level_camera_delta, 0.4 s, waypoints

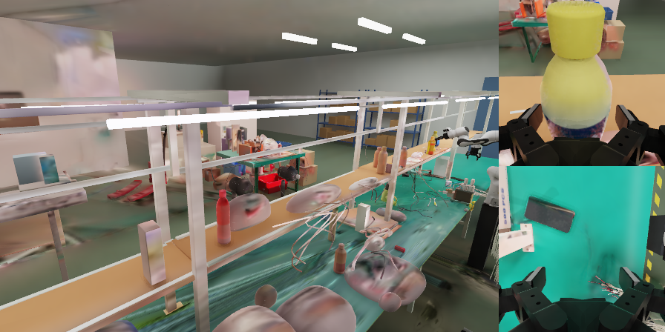R 2798 849 3265, -1 100 2, 64 2 -76, 85. L 2181 576 3127, -53 49 69, 79 -1 61, 85. Camera 1160, 0 27 96, 100 0 0

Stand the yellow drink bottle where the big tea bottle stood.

L510470390498500500501
